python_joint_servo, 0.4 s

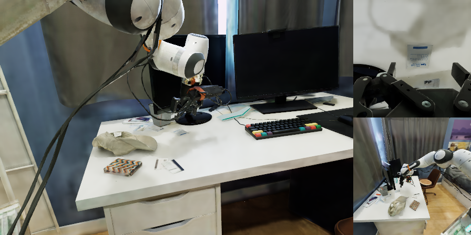R joints -1 58 32 -75 -11 137 -61, 706 345 87, 3 34 -94, -100 9 0, 88. Camera 122 -396 371, 56 78 -29, 79 -60 -8
arm.servo_j([-0.017, 1.010, 0.560, -1.309, -0.199, 2.384, -1.061])
arm.gripper.move(0.088)

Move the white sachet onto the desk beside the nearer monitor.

arm.servo_j([-0.035, 0.997, 0.579, -1.333, -0.171, 2.395, -1.078])
